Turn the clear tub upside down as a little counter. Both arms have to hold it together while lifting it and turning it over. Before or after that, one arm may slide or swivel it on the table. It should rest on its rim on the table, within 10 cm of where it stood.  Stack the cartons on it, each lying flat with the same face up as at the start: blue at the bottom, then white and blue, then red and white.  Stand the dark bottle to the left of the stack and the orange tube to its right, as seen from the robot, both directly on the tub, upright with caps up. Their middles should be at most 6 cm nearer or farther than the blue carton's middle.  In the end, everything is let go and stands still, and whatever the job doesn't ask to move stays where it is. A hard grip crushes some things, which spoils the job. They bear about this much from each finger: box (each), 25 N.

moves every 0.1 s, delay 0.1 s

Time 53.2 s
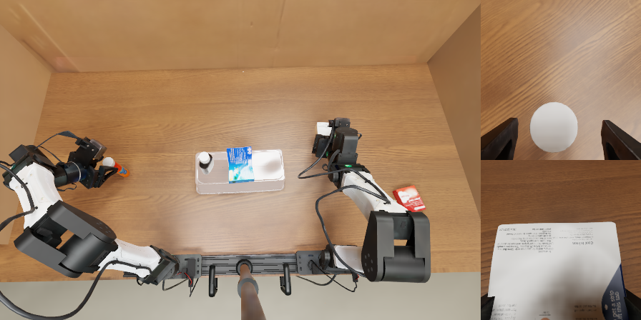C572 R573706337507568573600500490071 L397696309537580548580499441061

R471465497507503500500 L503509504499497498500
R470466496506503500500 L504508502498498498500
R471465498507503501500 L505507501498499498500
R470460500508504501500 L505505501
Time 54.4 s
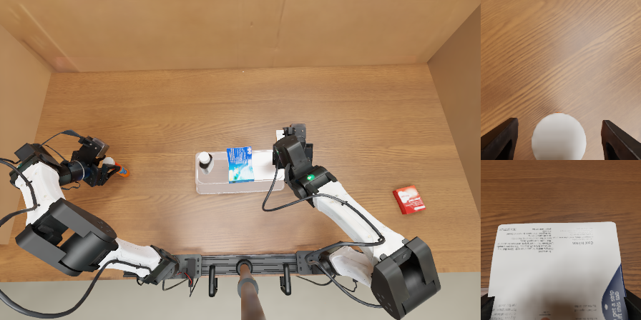C572 R537692323503570571600496500071 L397698311536580548582498443061

R463467497508503504500
R463471496507503503500
R463473496507503503500
R462475496507503504500
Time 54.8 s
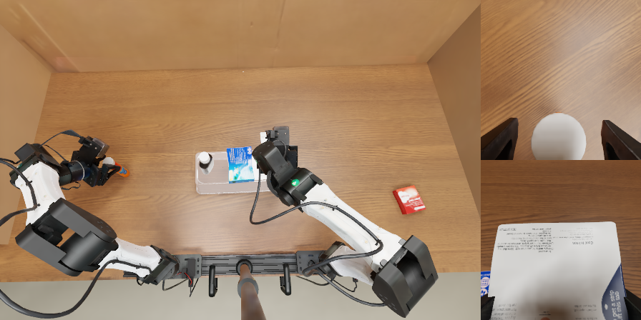C572 R524686319500569572600496504071 L397698311536580548582498443061

R461476496507503504500
R461478495507503504500
R460485495507503504500
R461491494507502504500
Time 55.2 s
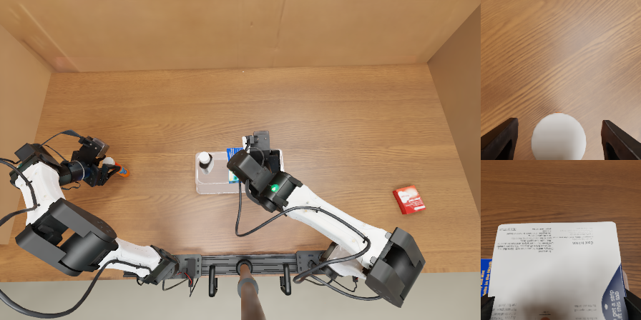C572 R511683314497568573600496508071 L397698311536580548582498443061

R465495495506502504500
R477493499506503504500
R487497504506504504500
R493501507506505504500
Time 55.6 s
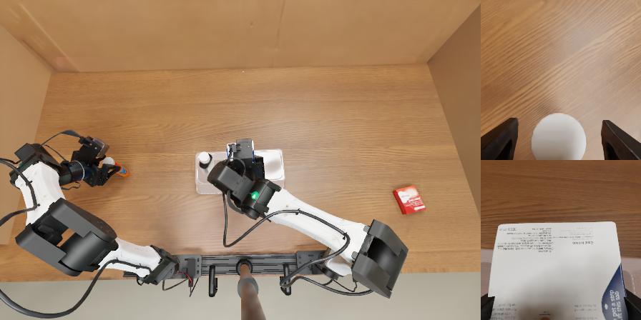C572 R501686310495568573599496510071 L397698311536580548582498443061

R494506507505504503500
R498511504504503501500
R501513502503503500500
R502510501503503499500
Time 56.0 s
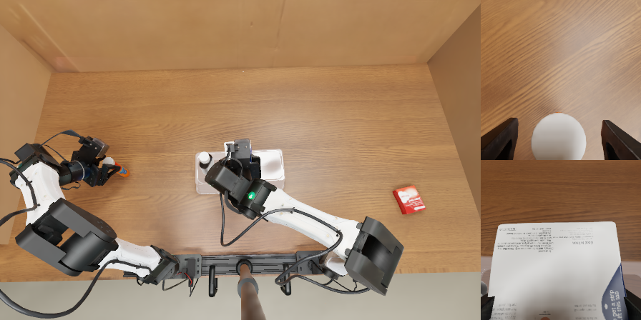C572 R499688312494566575600499509071 L397698311536580548582498443061

R501508501503503500500
R501508502503503500500
R502509502503503500500
R502510502503503500500
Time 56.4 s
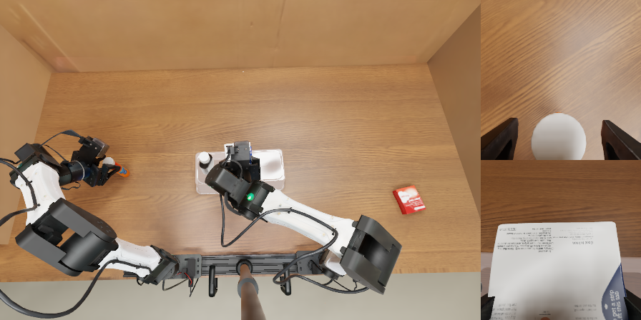C572 R499691311494566575600499509071 L397698311536580548582498443061

R502510502503502500500
R502506502503502499500
R503504501502502499500
R503503501502502499500
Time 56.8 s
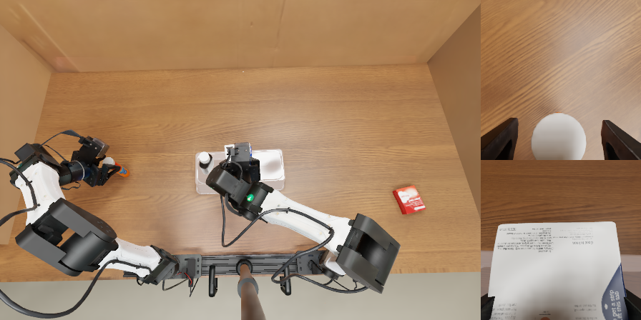C572 R499693311494565575600500509071 L397698311536580548582498443061

R503503502502502499500
R503503502502502499500
R503503502502502499500
R503502501502502499500
R502502501
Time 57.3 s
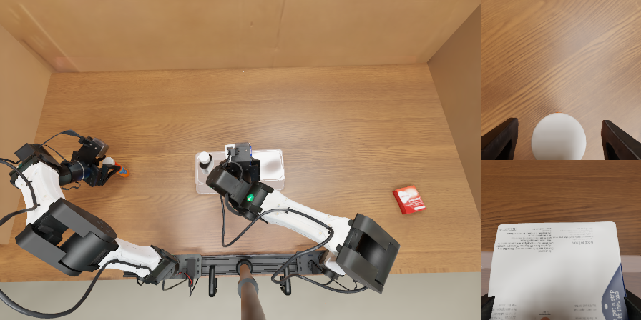C572 R499693312494565576600500508071 L397698311536580548582498443061

R502502500
R501502500
R501502500
hold
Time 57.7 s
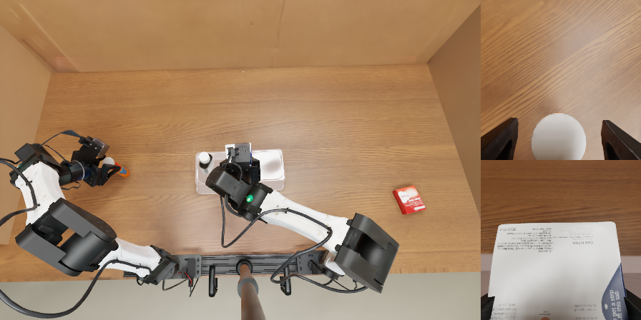C572 R499693312495564577600499507071 L397698311536580548582498443061

hold
hold
R500501500500500499524 L500500500500500500495
R500501500500500499524 L500500500500500500495
R500500500500500500513 L500500500500500500492
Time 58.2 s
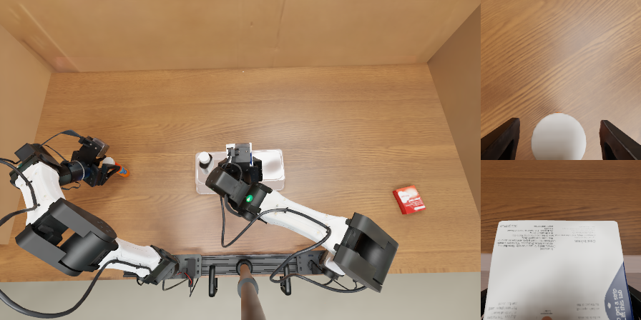C572 R499694312496564577600498506094 L397698311536580548582498443056

R499496500 L500500500500500500492
R499495500 L500500500500500500492
R499495500 L500500500500500500492
R499495500 L500500500500500500492
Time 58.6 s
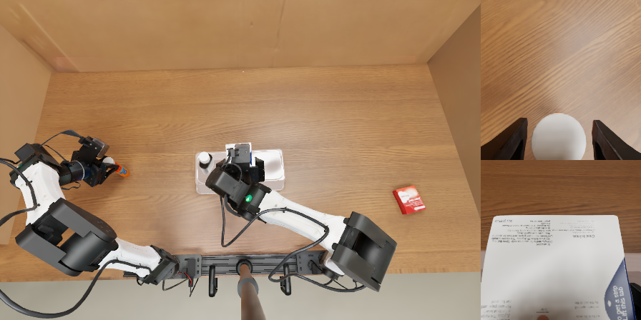C572 R500695312497564577600498506094 L397698311536580548582498443045

R499495500 L500500500500500500492
R499495500 L500500500500500500492
R499495500 L500500500500500500492
R499495500 L500500500500500500492
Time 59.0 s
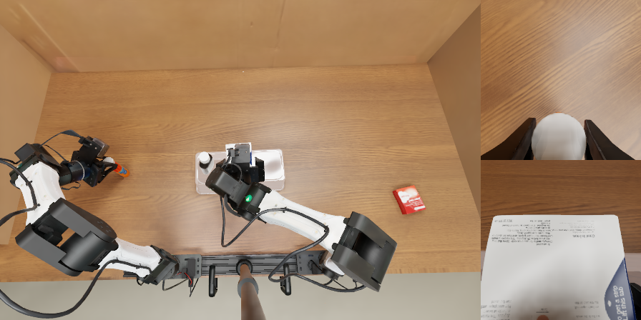C572 R500695312497564577600498506094 L397698311536580548582498443034

R499495500 L500500500500500500492
R499495500 L500500500500500500495
R499496501 L500500500500500500495
R497474496502500504500 L498477502502500502506
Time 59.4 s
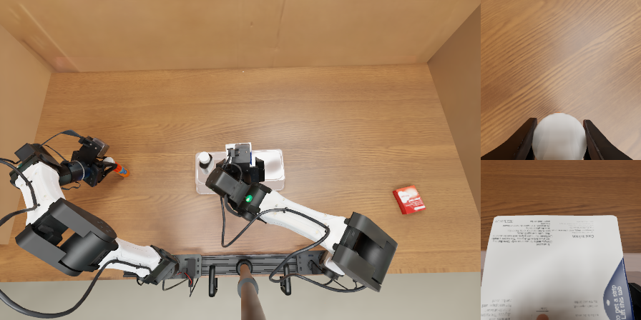C572 R500694312496564577600498506094 L397698311536580548582498443033

R495453491503500506500 L495454504504500504500
R495433484504500508500 L510440511505504505500
R495424480504501509500 L524434519508507506500
R511449483501501506500 L537445519507509505500
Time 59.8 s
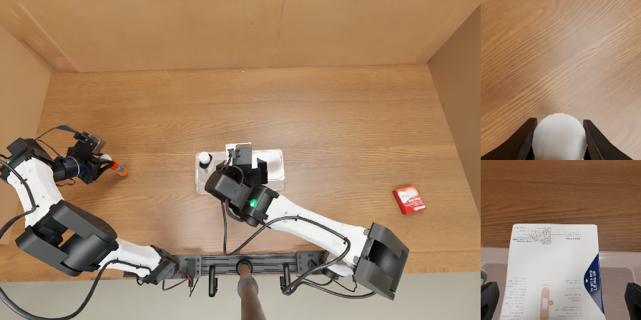C572 R501682306495565576600497508094 L399690312537580546581497441033

R523474489499501504500 L538454517506508504500
R535493491496501500500 L535462514505507502500
R530504493494500498500 L526468510504504501500
R532512496493499497500 L526469511505504502500
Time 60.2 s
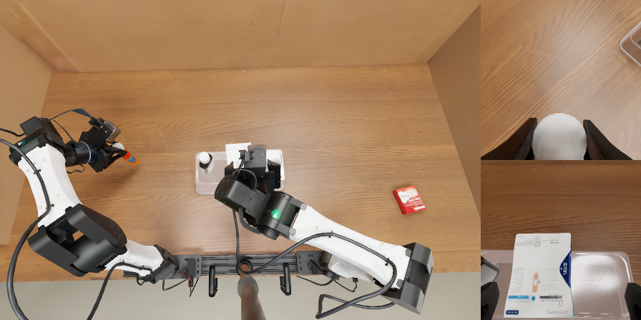C572 R508669301493564577600502507094 L412682317542580542573498432033

R535517497492497497500 L531468512505505502500
R542518497491497496500 L538466513505506501500
R529514497492496496500 L528468509505504501500
R527517497492495496500 L527469509505504501500
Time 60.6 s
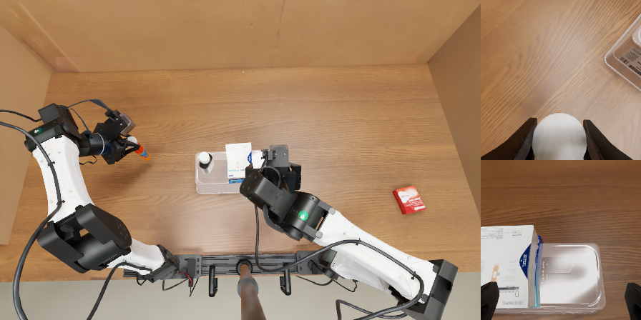C572 R521670300494567574600502506094 L423679321546580538567497426033

R531522497491494496500 L530469510505504501500
R539523496491495496500 L537469512505506501500
R526517496493494497500 L529472508505504501500
R524519496492493497500 L528473508505503500500
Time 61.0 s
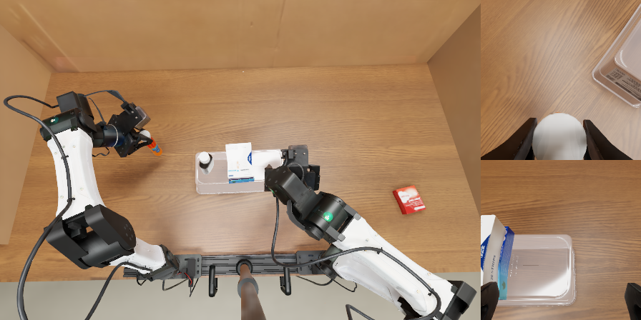C572 R533673300495571570600501506094 L433676324549580535561497421033

R529523497491493496500 L531474509504504500500
R535524496491494497500 L537472511504505500500
R523519496492493498500 L529475509504504500500
R522520495492492498500 L528479508503503499500
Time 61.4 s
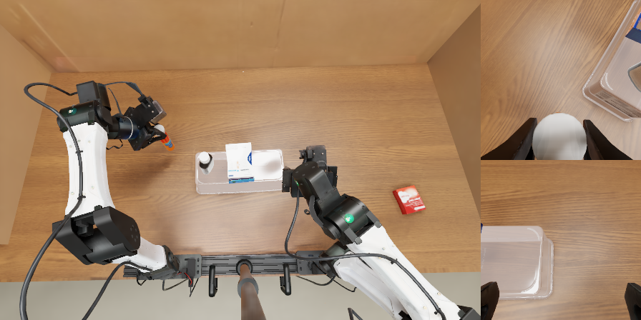C572 R545676299496574567600500506094 L444673327551580532555498416033

R526523495491492498500 L531480509502504499500
R533525494491492498500 L537480511502505499500
R521520495492491499500 L529483509502503499500
R519521494492489499500 L528484508502503499500
